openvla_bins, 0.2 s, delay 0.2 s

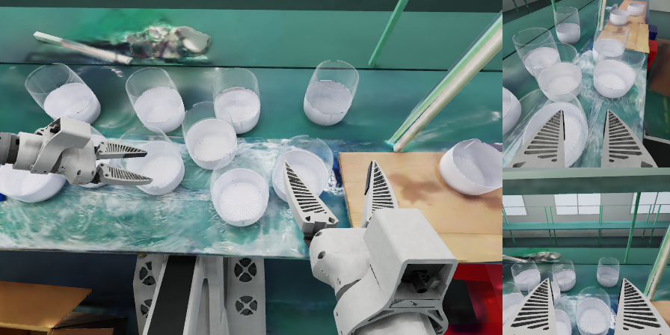R 117 2 374, -1 -67 75, 100 0 1, 119. L -271 -2 632, 64 13 75, 36 82 -44, 73. Base. Camera 747, -1 -46 -89

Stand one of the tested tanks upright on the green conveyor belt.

128 128 128 128 128 128 252 129 130 136 129 127 128 154 128 128 128
